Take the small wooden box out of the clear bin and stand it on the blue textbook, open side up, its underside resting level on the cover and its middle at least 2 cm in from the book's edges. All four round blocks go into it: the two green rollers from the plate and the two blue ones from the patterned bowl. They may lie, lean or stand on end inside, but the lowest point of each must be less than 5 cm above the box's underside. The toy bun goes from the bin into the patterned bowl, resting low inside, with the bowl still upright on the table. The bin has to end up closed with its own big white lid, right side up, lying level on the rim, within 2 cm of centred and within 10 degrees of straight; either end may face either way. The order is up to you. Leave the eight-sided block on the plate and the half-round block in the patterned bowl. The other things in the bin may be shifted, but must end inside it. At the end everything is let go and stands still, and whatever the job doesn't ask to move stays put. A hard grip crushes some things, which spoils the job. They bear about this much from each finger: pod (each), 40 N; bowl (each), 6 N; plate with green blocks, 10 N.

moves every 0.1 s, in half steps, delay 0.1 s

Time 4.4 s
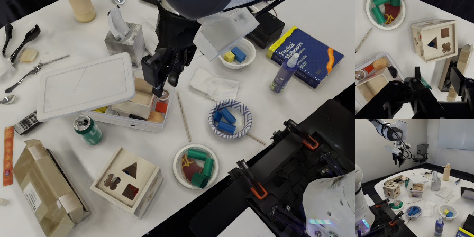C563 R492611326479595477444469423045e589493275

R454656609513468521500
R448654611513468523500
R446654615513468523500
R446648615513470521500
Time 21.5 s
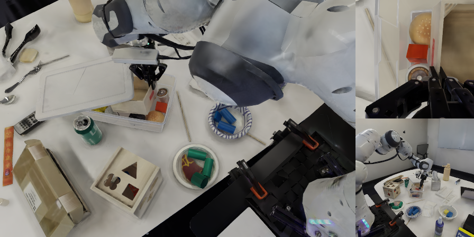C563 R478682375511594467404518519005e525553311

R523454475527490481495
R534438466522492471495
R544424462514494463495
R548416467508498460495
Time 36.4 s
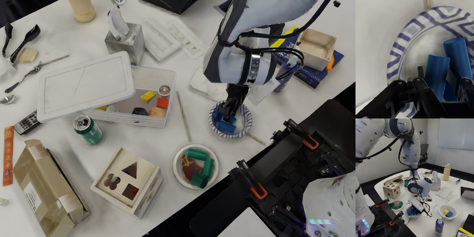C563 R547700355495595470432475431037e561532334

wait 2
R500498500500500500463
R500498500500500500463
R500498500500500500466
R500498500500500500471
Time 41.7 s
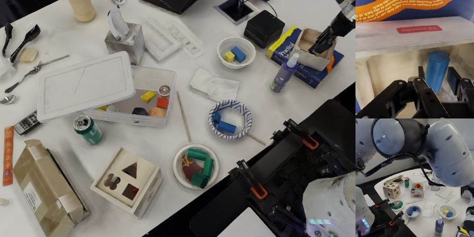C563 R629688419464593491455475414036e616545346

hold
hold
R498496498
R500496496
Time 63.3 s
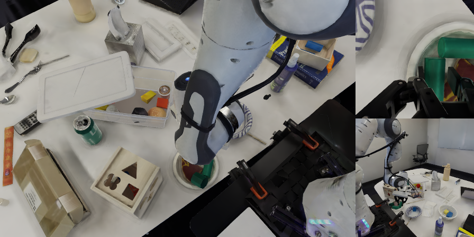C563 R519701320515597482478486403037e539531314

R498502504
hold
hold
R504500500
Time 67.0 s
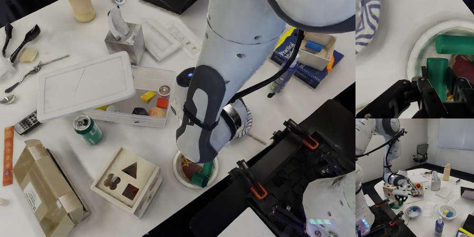C563 R518694321512598484479487403028e543525312

R579386562502506502490
R601388589502506502490
R613410624504508504490
R616432646504508506490
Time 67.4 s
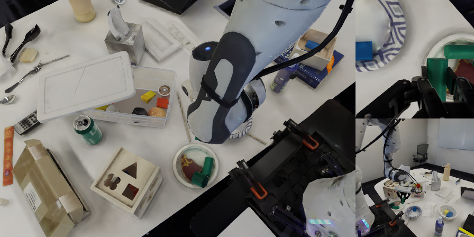C563 R529680334510599486475489404028e555514311

R615452662506508508490
R613466670506506508490
R608474676506506506490
R602478683506506506490
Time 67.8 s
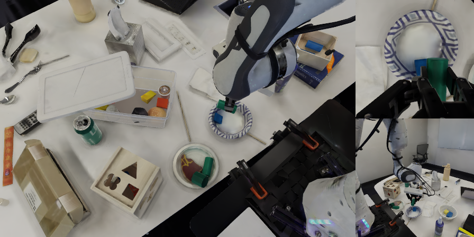C563 R547675359504599490469492405028e569511317

R598482687506506506490
R598488691504506508490
R604494689504508508490
R608500686504508508490
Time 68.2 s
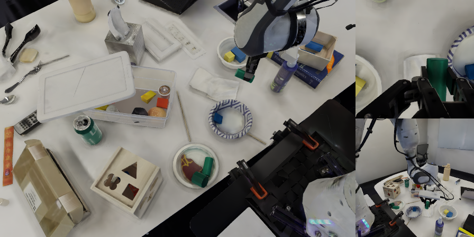C563 R564670387500600496465496406028e579513324

R619502668505508510490
R628504651505508510490
R645504622503508512490
R658504602503508512490
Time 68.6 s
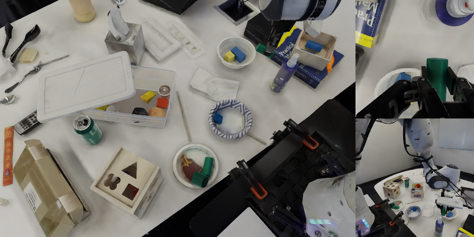C563 R586669409497600500460499408028e591518331

R666504575503508512490
R671502559505508510490
R657502544505506510490
R640500536503506510490
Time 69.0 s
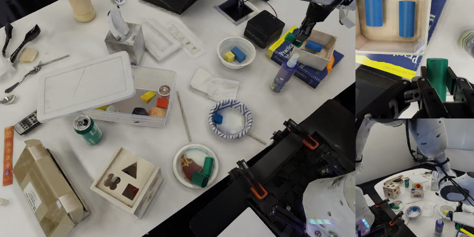C563 R614668418493600503456500410028e604521334

R606506530503504510490
R582512530500502508490
R545540526500500506490
R521564521
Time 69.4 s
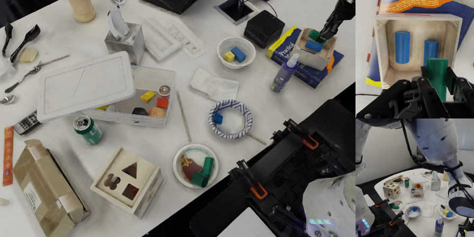C563 R631668420491599505454500411028e612525335

R503578518
R499582518
R499572520
R503560520
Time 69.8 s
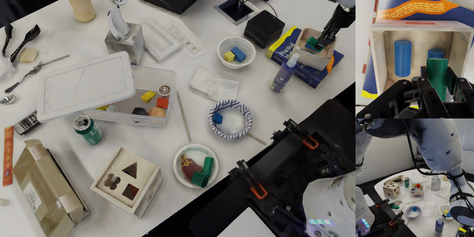C563 R631679420490599503454498411028e614531339

R505538520
R505520520
R503512516502500504514
R501508514502500504509
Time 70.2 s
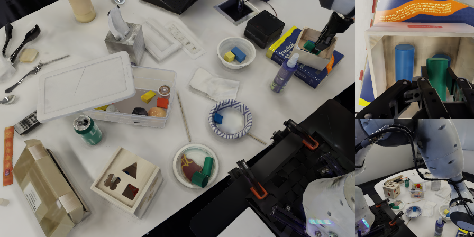C563 R631683421490599504454499411028e615535341

R501508510502500502509
R500504506
hold
hold
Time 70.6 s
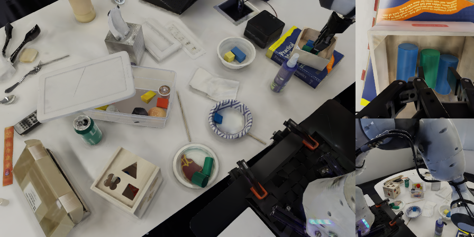C563 R631684422489599505454499411037e616536342

hold
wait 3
R504478496
R506458496
R504426494
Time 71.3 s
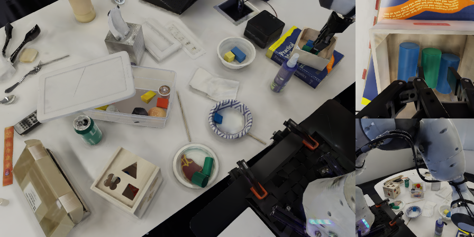C563 R632683423489599505454500411037e616535341

R501398490
R479398477496494500500
R458408464494488500500
R411426449490476497500
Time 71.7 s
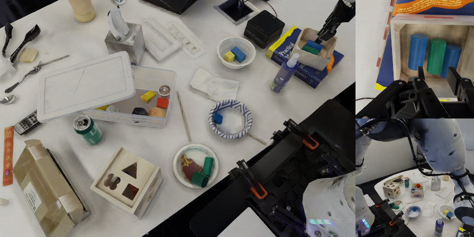C563 R631671426489599508456502410037e614529338

R374442439488464493500
R338446431487452489500
R320444424487444487500
R317444408487438485500
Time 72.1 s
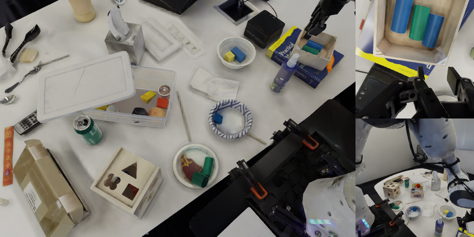C563 R609665422490599502476500403037e606522334

R326444393487436483500
R343454370489434483500
R358464353489432481500
R379480332489430481500
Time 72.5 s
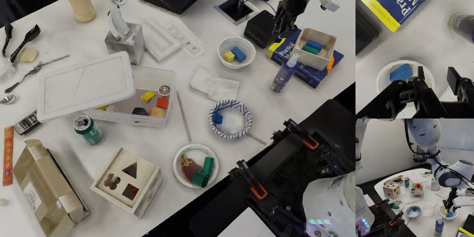C563 R579660409496600496510496401037e594514328

R394492321489428481500
R408500313491428482500
R416506312493428484500
R420508314495428484500
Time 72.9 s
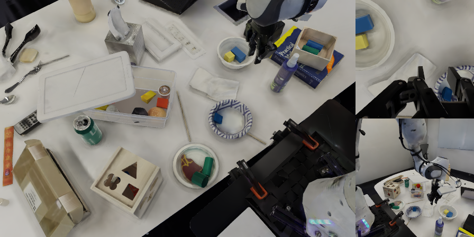C563 R560662384506599489545488412037e586509321

R420508316497428484500
R420512320499432486500
R418516324499438486500
R419524328499446488500
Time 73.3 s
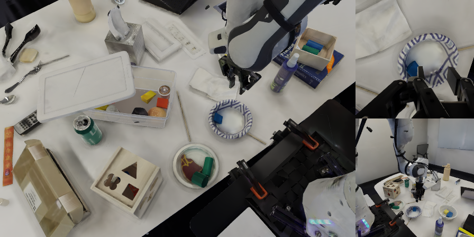C563 R544667356516598489574481435037e577507316

R419532334501452490500
R422542348502460492500
R426552358502468492500
R437554381502476494500
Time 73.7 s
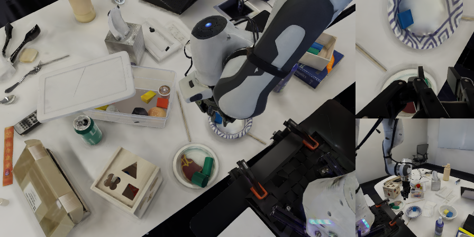C563 R530672331522597492587477456037e566508312

R447554401502482494500
R460542434502488496500
R470534460504494498500
R481522485
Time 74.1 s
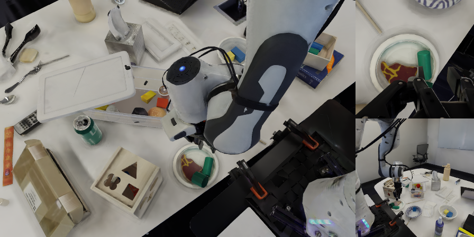C563 R523679316524597493590475464037e557512312

R492512500
R498506508
R501502510506500498500
R503502510506500498500
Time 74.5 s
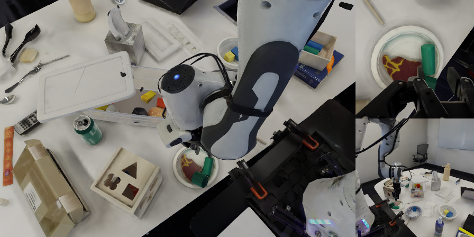C563 R521680314524597493590475464037e555514312

R503502510506500498500
R504502508
R504502506
hold
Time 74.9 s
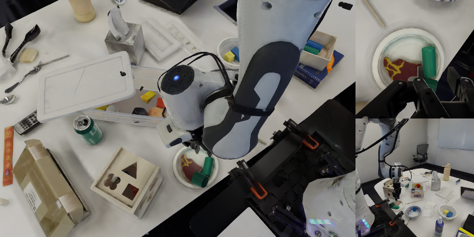C563 R521680315524597495590475464037e555514312

hold
hold
hold
hold
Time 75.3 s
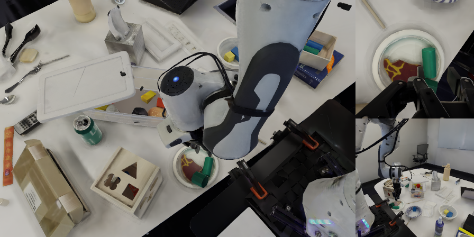C563 R521680316525597495590475464037e554514311

hold
R502506496506492498500
R502514492512482495500
R503528488516478495500
R503538484516476495500
R505550490510482497500
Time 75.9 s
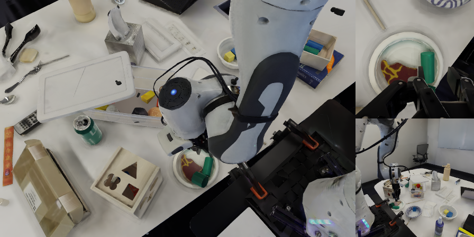C563 R523683315528596505592475471037e550516309

R506560496504490500500
R508566502
R510570505
R510564503
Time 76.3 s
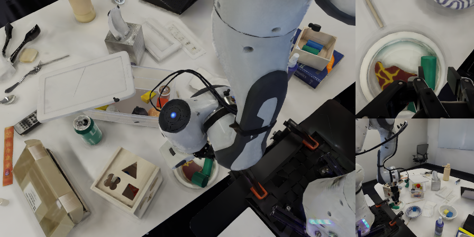C563 R525691315529595510593474475037e542521307

R506556500
R502546498
R500540496
R498534496
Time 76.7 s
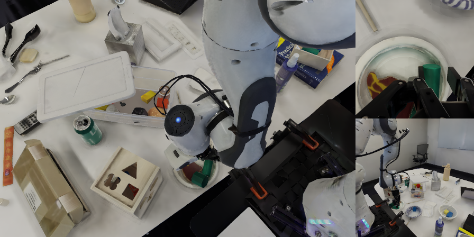C563 R527698316529595509593474475037e538528309

R500530496
R498522494
R496514494
R494508492
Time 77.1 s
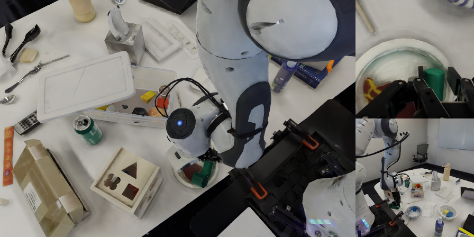C563 R528702316529595509593474475037e535531309

R494502492
R494502492
R496502492
R498502492
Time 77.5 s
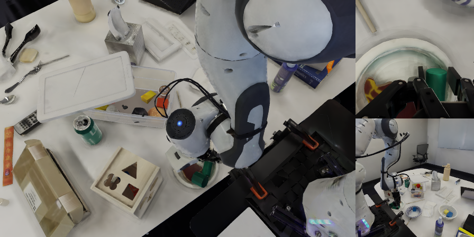C563 R527702316528595509593474475037e535532309

R500500494
R502500496
hold
hold
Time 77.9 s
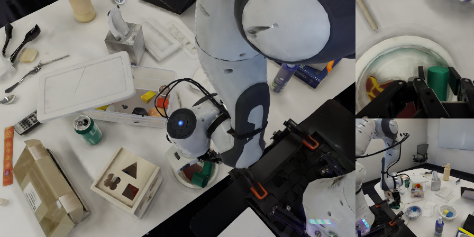C563 R527702316528596508594475475037e535532309

hold
hold
hold
hold
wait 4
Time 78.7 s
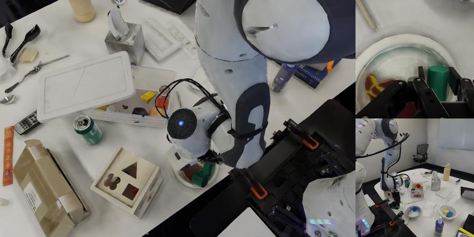C563 R527702315528596508594475475037e535532309

hold
hold
R500498502502500500463
R500498502502500500463
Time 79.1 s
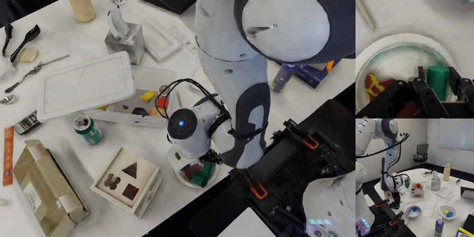C563 R527702315528596508594475475034e535532309

R498498502500500500466
R498498500500500500472
R498498502500500500472
R498498502500500500472
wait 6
R496478502
R494460502
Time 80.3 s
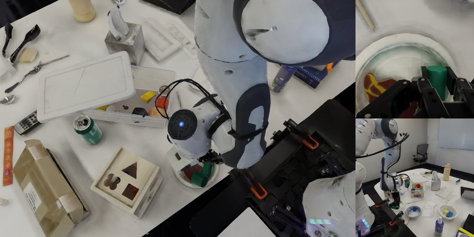C563 R527702315528596509594475475028e535531309

R496434504
R502412504
R525400517500508500490
R546396530500514500490
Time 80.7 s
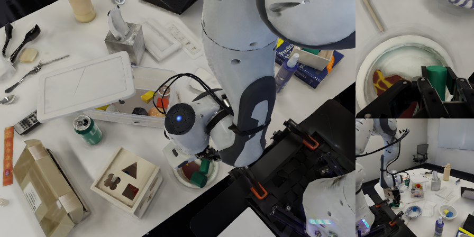C563 R525694317526596509594477473028e541524309

R573394556500522502490
R590394575500530504490
R596412603500540506490
R597432625500548508490
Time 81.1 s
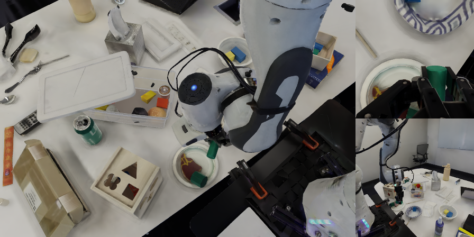C563 R534681329525597506589480459028e555514311

R596452649503554512490
R593470663503558512490
R587480672503562514490
R578486680503562516490
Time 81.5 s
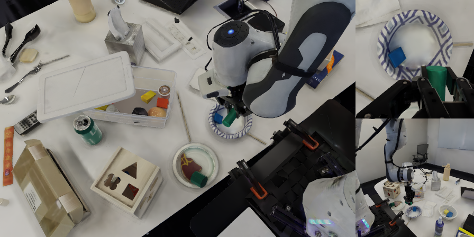C563 R550674353521598501573485433028e571509316

R572492684503562518490
R568498685503562518490
R568504683501562516490
R568510683499564516490
